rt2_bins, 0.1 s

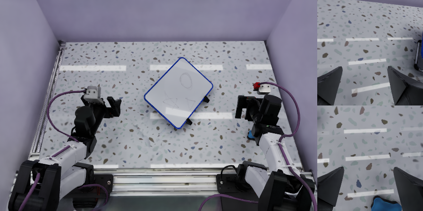R 289 -357 101, 84 -9 -54, -6 -100 6, 88. L 314 225 125, 95 -24 -18, -20 -95 23, 78. Camera -185 28 969, 49 0 -87, 0 -100 0

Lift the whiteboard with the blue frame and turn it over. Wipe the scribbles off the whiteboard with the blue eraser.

0 119 121 127 130 137 130 0 125 120 129 121 130 121 31
